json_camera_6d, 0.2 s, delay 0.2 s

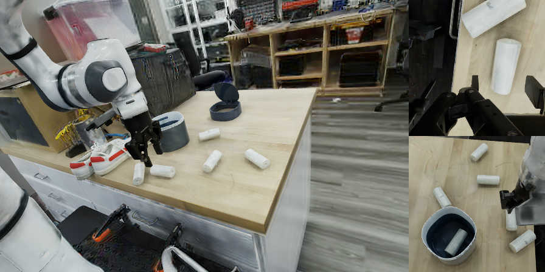R -155 67 698, 24 85 47, 35 -52 78, 58. Camera 433, -22 -85 -48
{"arm": {"position": [-0.155, 0.067, 0.698], "rotation": [-0.907, 0.022, 0.420, 0.348, -0.522, 0.778], "gripper": 0.058}}

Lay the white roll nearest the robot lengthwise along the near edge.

{"arm": {"position": [-0.151, 0.075, 0.712], "rotation": [-0.874, -0.043, 0.483, 0.432, -0.524, 0.735], "gripper": 0.058}}
